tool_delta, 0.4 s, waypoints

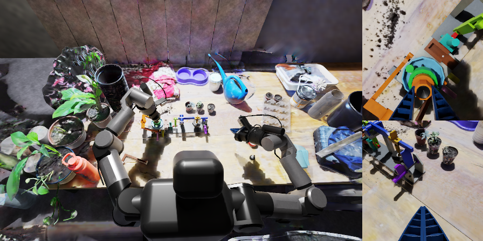R 305 985 517, -51 65 56, 74 0 67, 0. L -151 1013 608, 18 97 18, 69 0 -73, 22. Camera 1154, 1 86 51, 100 -1 0

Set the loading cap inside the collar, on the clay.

R500500500501500499501 L497500510500500500478
